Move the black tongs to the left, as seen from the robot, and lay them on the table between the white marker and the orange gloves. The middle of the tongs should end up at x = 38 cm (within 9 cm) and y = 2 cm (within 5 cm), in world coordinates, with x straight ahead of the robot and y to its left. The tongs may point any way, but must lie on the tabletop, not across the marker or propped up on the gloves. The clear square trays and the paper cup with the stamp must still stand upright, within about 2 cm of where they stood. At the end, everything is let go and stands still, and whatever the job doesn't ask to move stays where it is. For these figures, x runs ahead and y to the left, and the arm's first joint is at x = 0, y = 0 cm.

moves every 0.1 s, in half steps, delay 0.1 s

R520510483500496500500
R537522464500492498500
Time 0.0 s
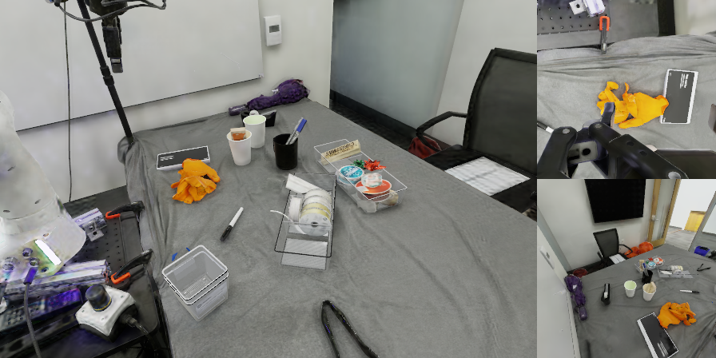C535 R410549442477596517471477593083e325486365

R567538437497484496500
R590550417497476496500
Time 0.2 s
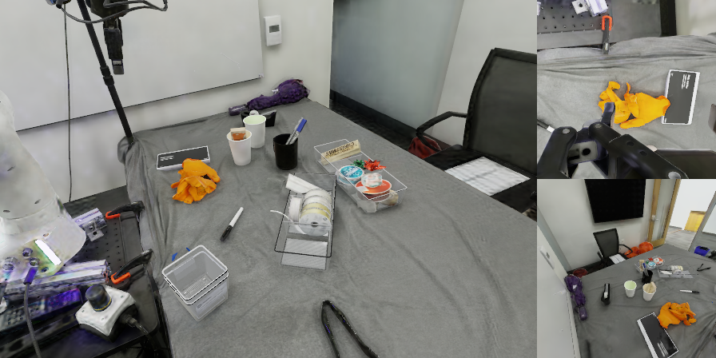C535 R413551439477596516469477592083e326485366

R610562400497468494500
R623568392497460494500
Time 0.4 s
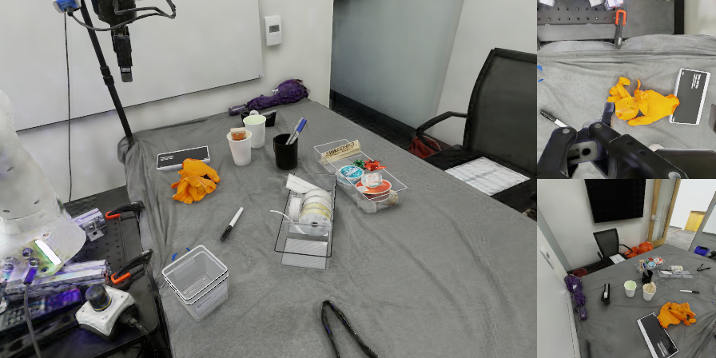C535 R420555432477596514462478590083e329483366

R630572387497454492500
R632572385495450493500
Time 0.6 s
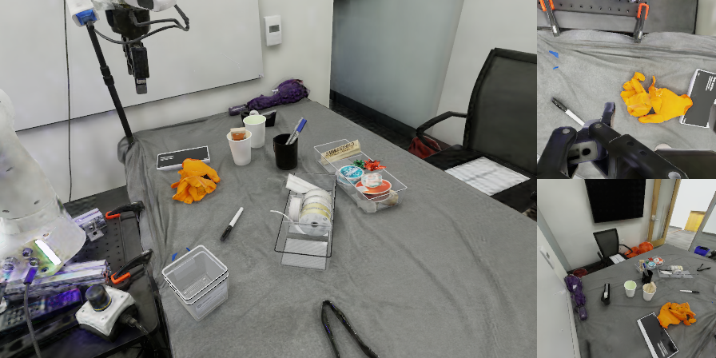C535 R428561423478597511453479586083e334481368

R634570384495446491500
R638566384495442491500
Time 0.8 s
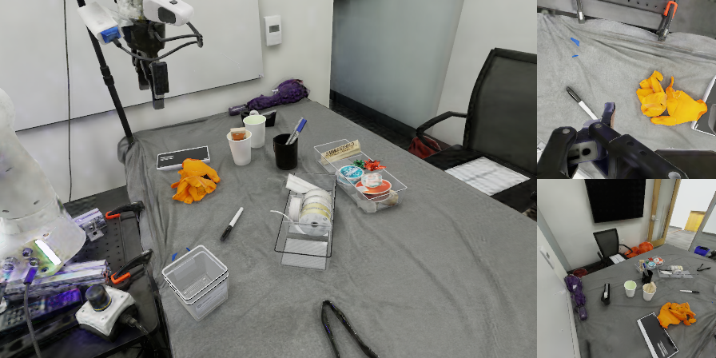C535 R437567415479597508442481579083e340479369

R640564383497438490500
R642564381497438490500
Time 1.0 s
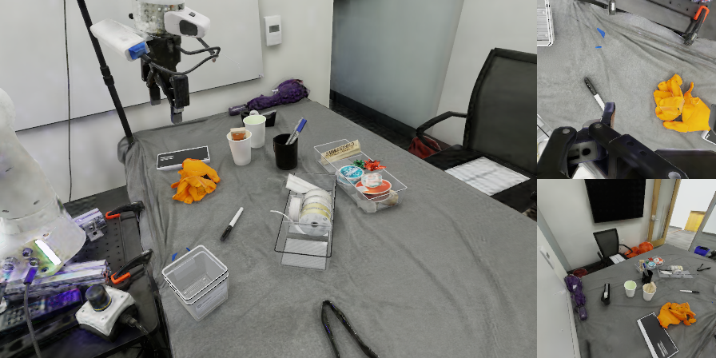C535 R446572406481598505430483570083e346477371

R643564379497436490500
R643566379496436488500
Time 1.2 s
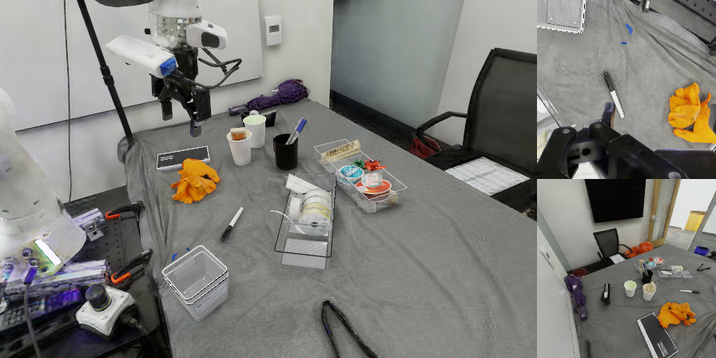C535 R455577398483599503420485558083e354475374

R643566377496434488500
R643568377496434488500
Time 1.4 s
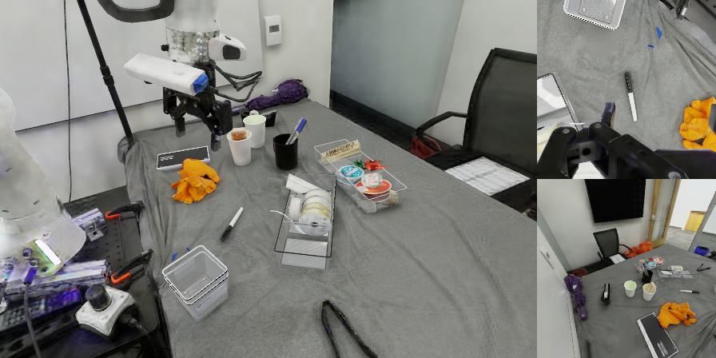C535 R464582389487599501411487545083e361474376

R643568375497436490500
R645570375497436490500
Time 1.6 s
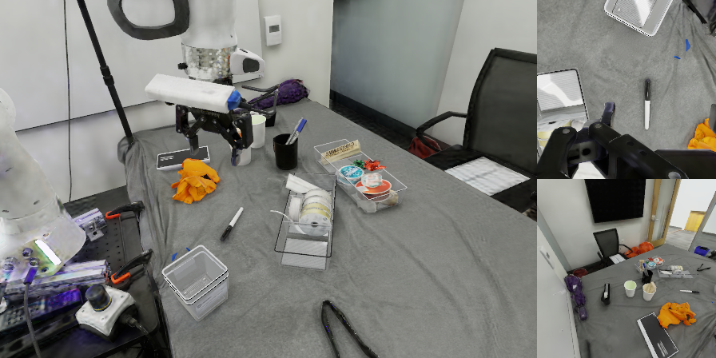C535 R473587380490599499405491529083e370474379

R647572380501440492500
R648574382503442491500
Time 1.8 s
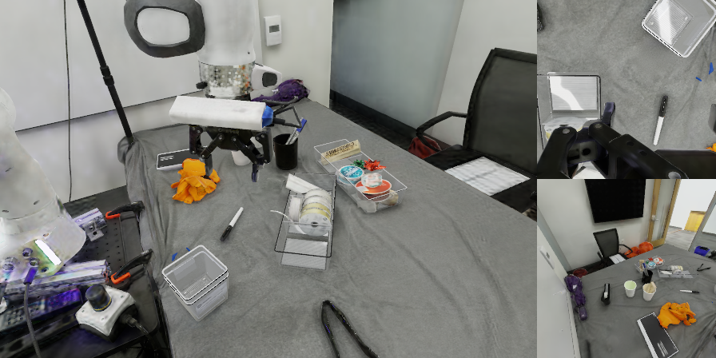C535 R482592372493600498401493514083e379476383

R649578380503444491500
R649580378501448492500
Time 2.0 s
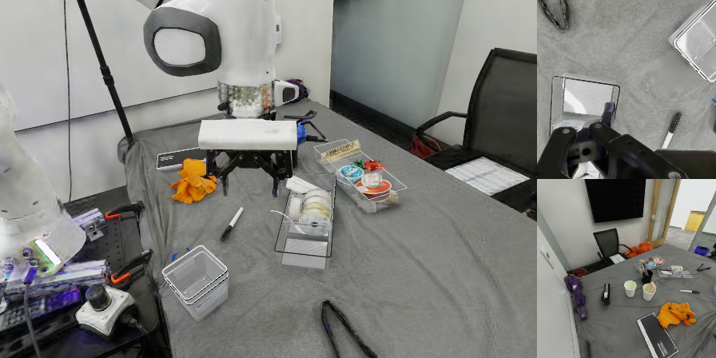C535 R491598364495600499400495501083e389478387

R644578385501454494500
R641576393501458494500
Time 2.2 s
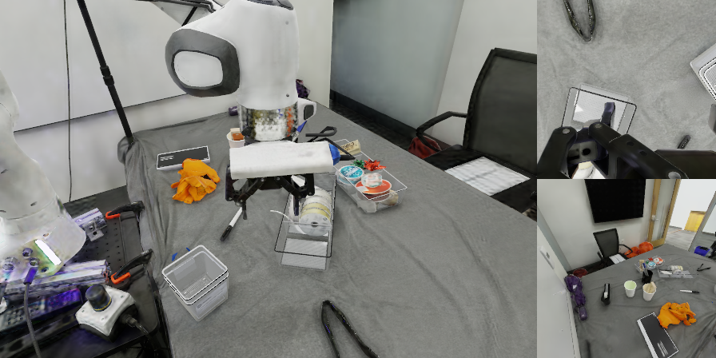C535 R499603354497600499401497489083e400483389

R631572407501464496500
R623568416503470495500
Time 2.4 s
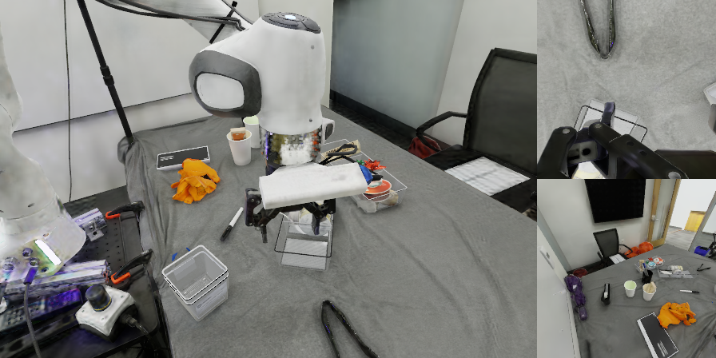C535 R507608347498600499402498480083e410489389

R609560431503478495500
R598552440504484497500
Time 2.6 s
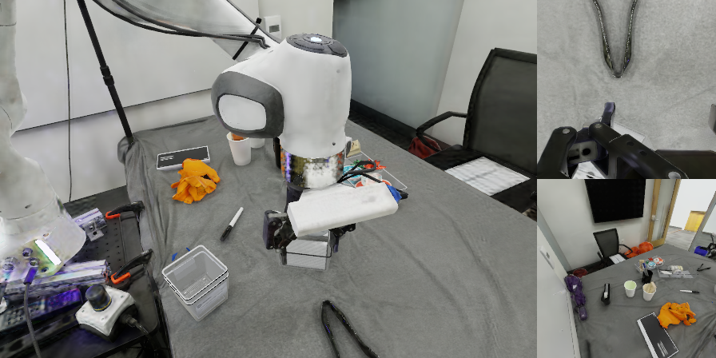C535 R514614340499600498403498474083e417495387

R582540453504490499500
R571532463506494499500
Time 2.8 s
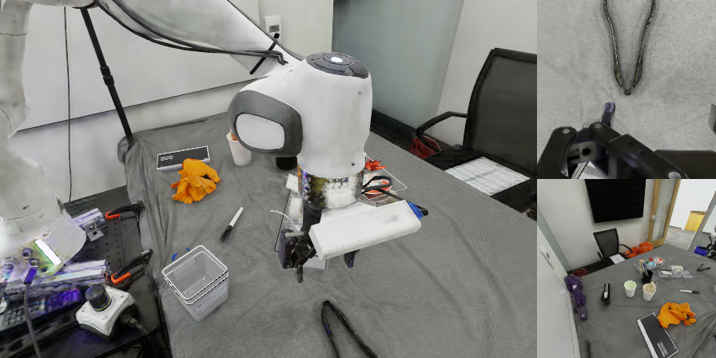C535 R519617336499600498404498472083e422500385

R554518480506496499500
R539508492506496499500
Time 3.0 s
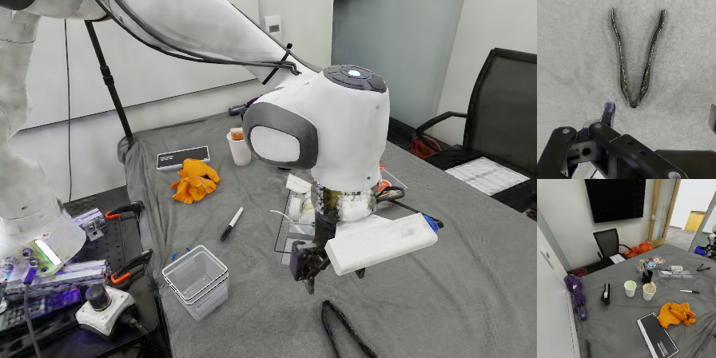C535 R522620333499600498404498471083e425504384

R526500500506496499500
R521496507506498497500
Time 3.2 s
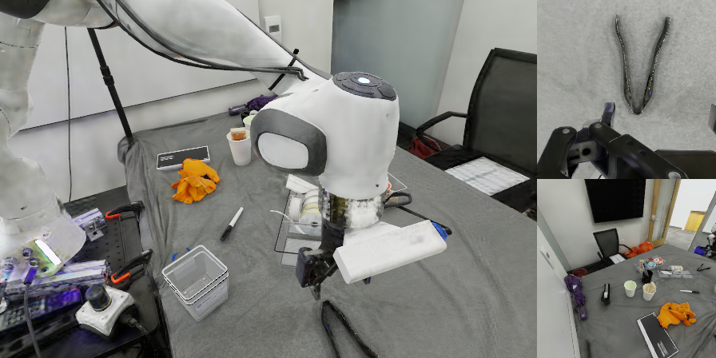C535 R523620333499600497404498471083e426505383

R517494507506498497500
R515494506506498499500
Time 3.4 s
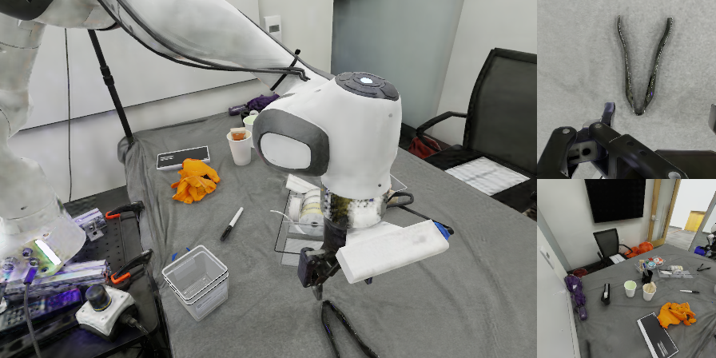C535 R524620333499600498404498471083e427506383

R511496504
R508498501
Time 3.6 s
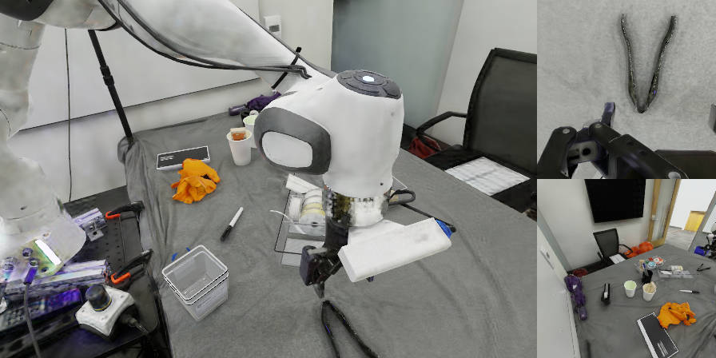C535 R525620334499600499405499470083e427506383

R504502499
hold
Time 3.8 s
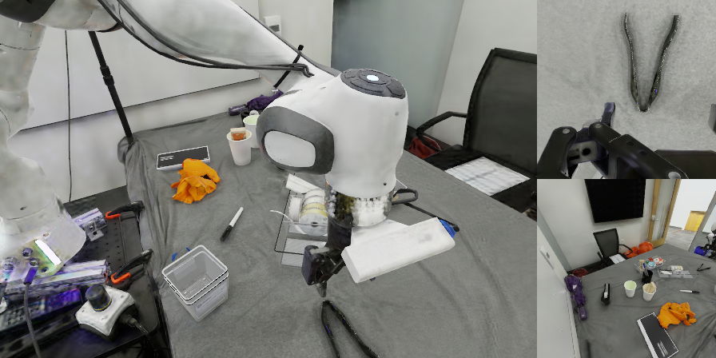C535 R525619333499600500405499470083e427506382

hold
hold
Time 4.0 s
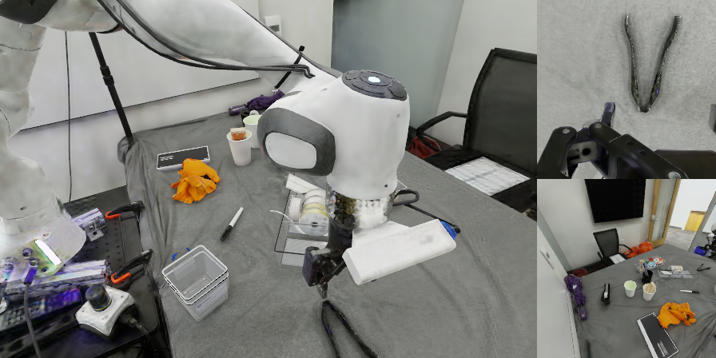C535 R525620333499600500405499470083e427507382

hold
hold
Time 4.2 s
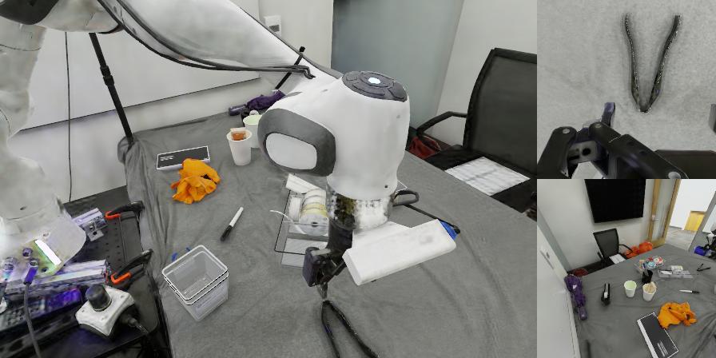C535 R525620334499600500405499470083e428507382

hold
R501526496
R503554491500502500500
R504594487500504498500
R509622482500506498500
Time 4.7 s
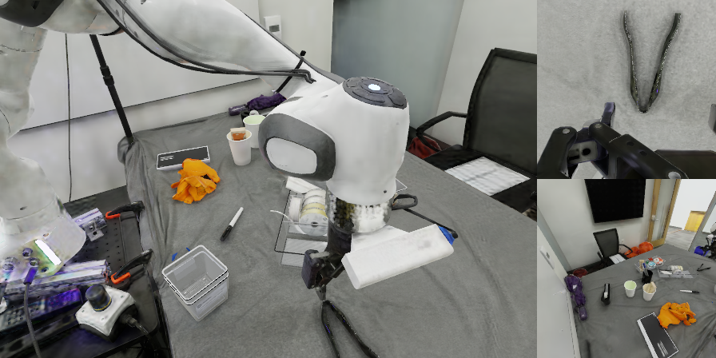C535 R524625334498600501404498471083e429509382

R511630482497504496500
R514626484497504496500
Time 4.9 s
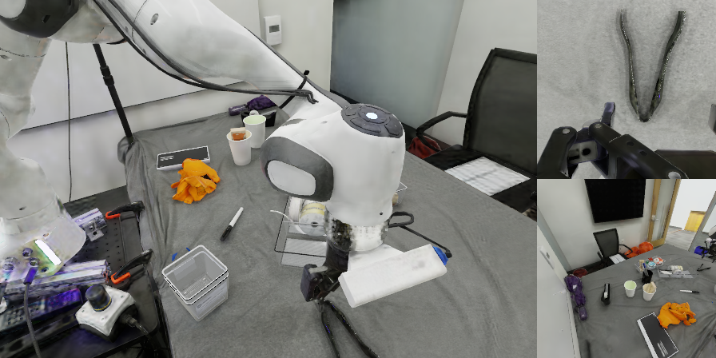C535 R524635333498600502404498472083e432513380

R516606487495502495500
R517586489495500495500
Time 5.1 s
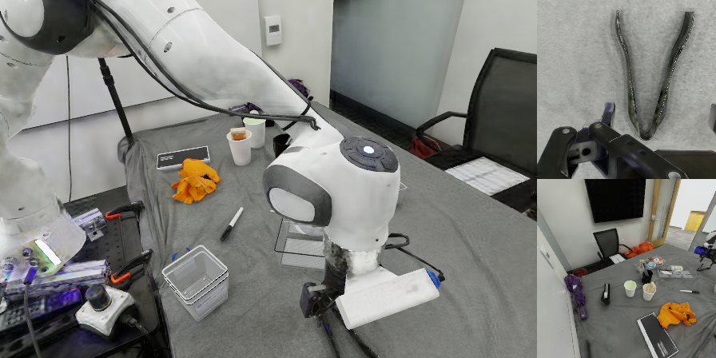C535 R524644332497600502404498473083e434518379

R517562491497500494500
R517546493
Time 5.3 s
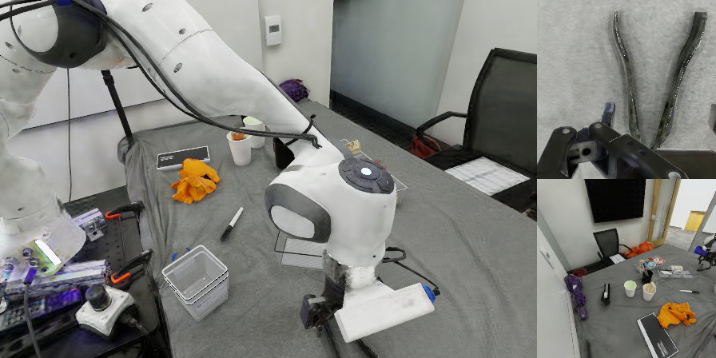C535 R524650332497600501404498473083e436522379

R517526491
R515512492497498494500
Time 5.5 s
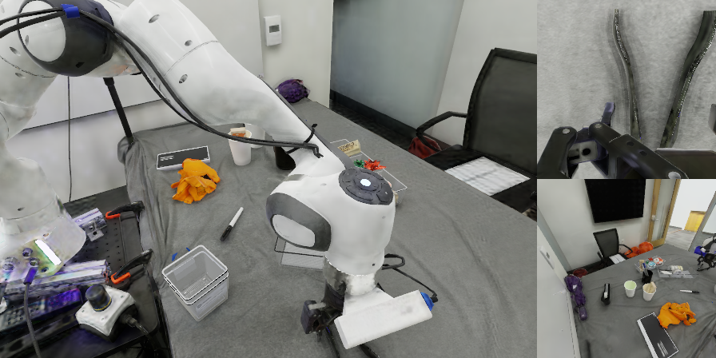C535 R524653332497600502404498473083e437524378

R513504492497498494500
R511500494497498494500
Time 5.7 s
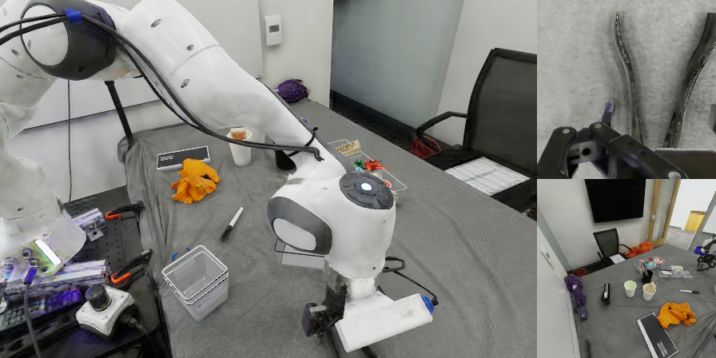C535 R524653332497600501404498473083e437524378

R511502494
R509502495
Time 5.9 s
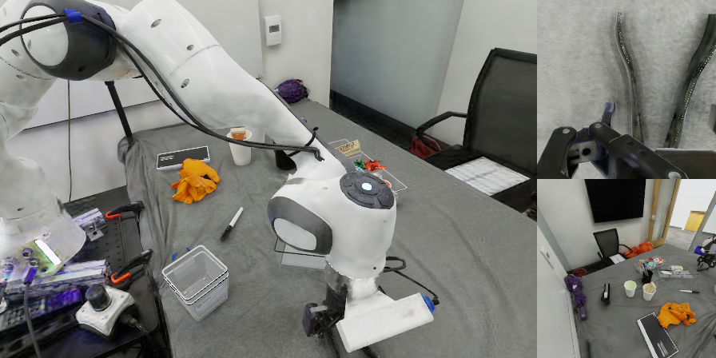C535 R525653332498600501404498473083e437524378

R508502497
R504502497
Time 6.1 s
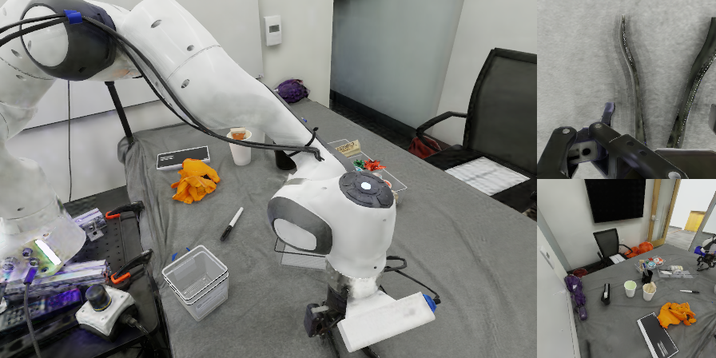C535 R526653331499600501404499473083e437524378

hold
hold
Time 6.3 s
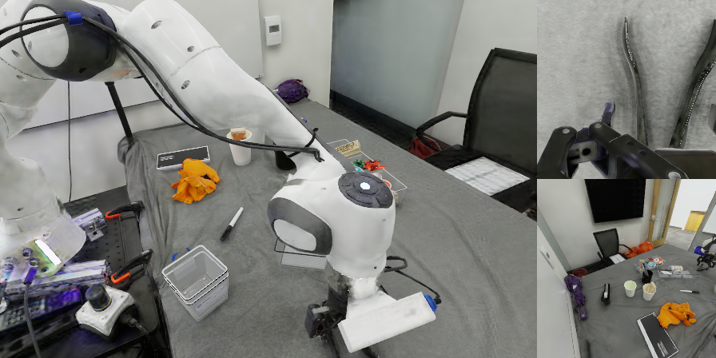C535 R526653331500600500404500473083e437525378

hold
hold
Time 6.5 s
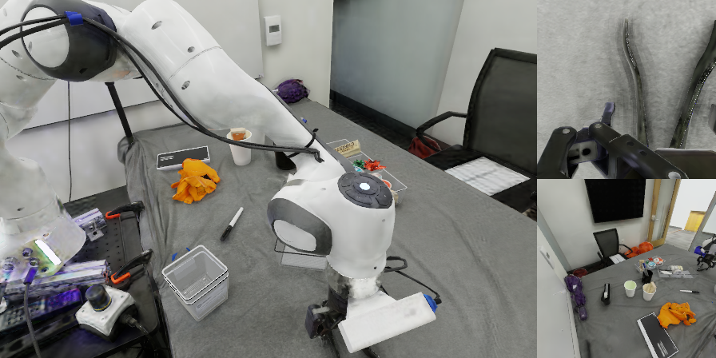C535 R526653331500600500404500473083e437525378

hold
R498504500500500500460
R498506500500500500460
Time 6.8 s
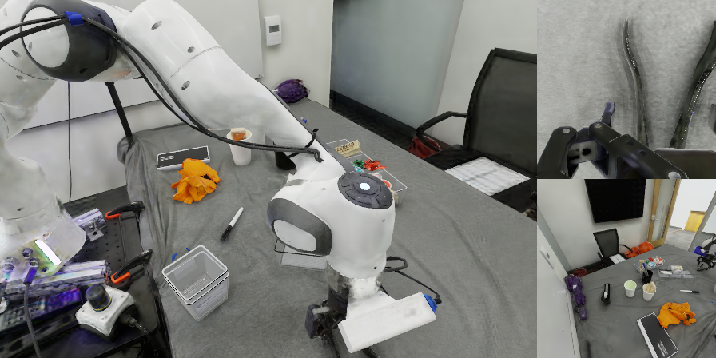C535 R526653331500600500404500473080e437525378

R498506500500500500460
R498504500500500500460
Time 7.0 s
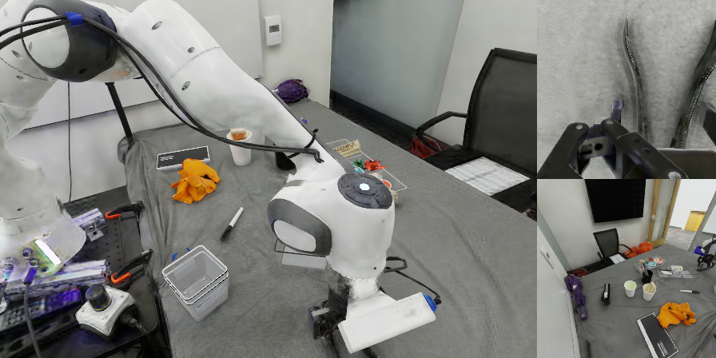C535 R526653331500600500404500473060e437525378

R498502500500500500460
R498500500500500500460
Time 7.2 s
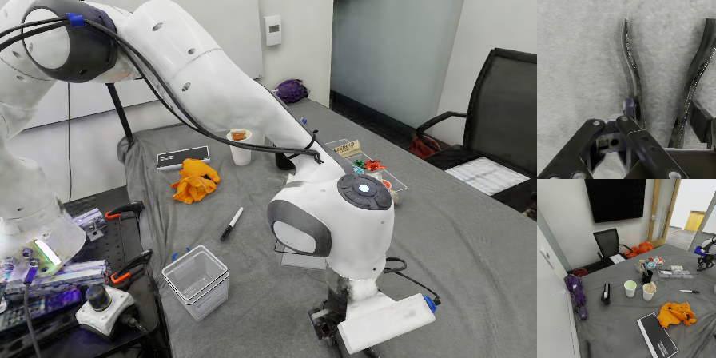C535 R526654331500600500404500472040e437525378

R498500502500500500460
R496500503500502502469
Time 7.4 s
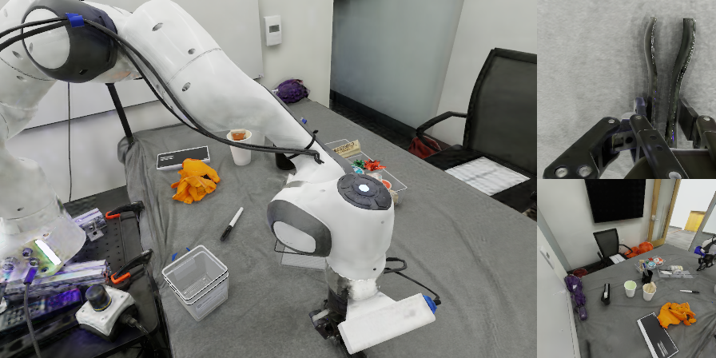C535 R526654331500600500404500472021e437525378

R496502503500500502478
R496502503500500502479
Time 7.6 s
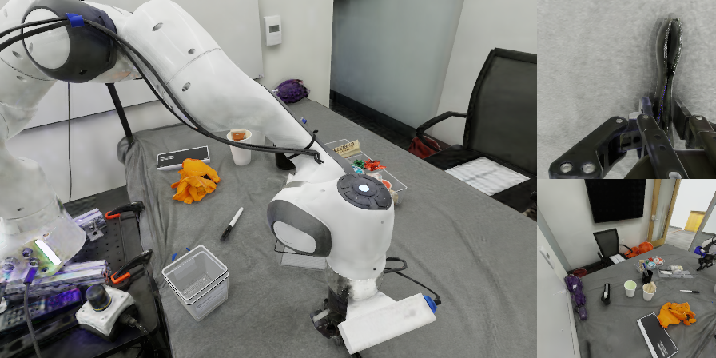C535 R526654331500600500404500472021e437525378

R496502503500500502479
R496502503500500502479
R496502503
R496502503
R496502503
R494480503
R495458505
R486426516500504502490
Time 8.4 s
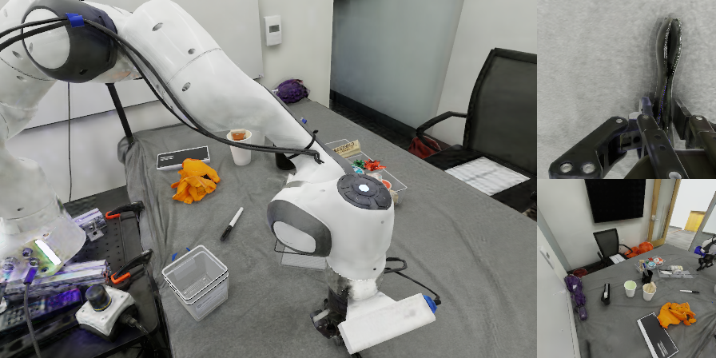C535 R526653331500600500404500472020e437525378

R479394523
R458370545498510500490
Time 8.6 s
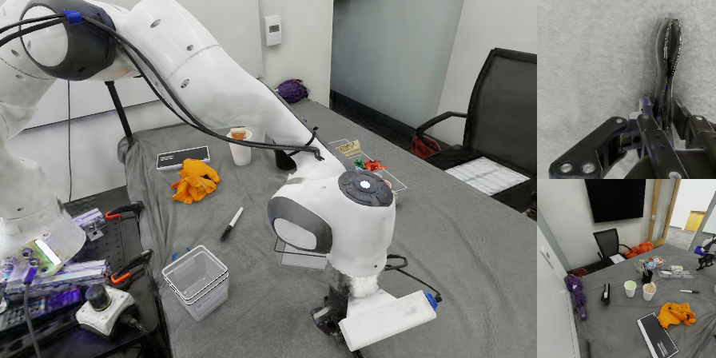C535 R527650333500600501404501472020e436522378

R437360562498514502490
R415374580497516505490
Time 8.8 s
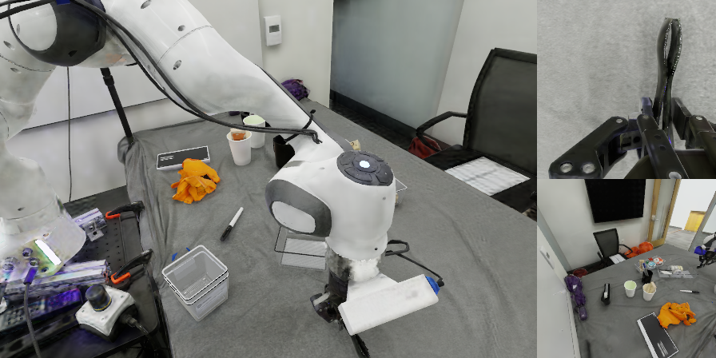C535 R526641336501600502403502475020e433516381

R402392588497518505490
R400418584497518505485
